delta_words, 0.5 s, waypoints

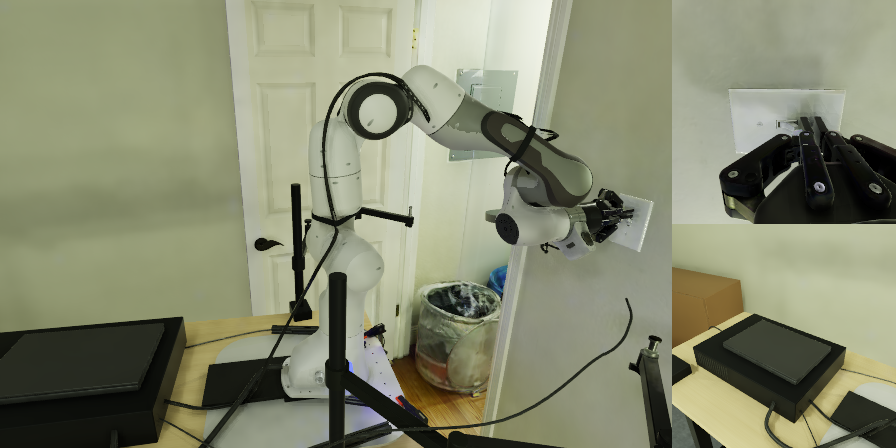R 692 306 899, 95 0 30, 0 -100 1, 6. Camera 643, 0 35 94, 100 0 0

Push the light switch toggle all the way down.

R down 16 tipaway 1 open 1
